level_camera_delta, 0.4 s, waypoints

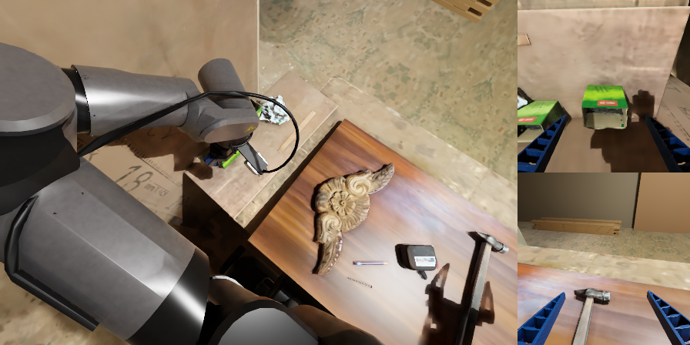R 667 558 -105, 40 30 87, 91 0 -42, 101. L -80 601 252, -9 99 8, -67 0 -75, 100. Camera 726, 0 96 29, 100 0 0

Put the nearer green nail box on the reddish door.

R500500500500500500501 L482500516500501500501
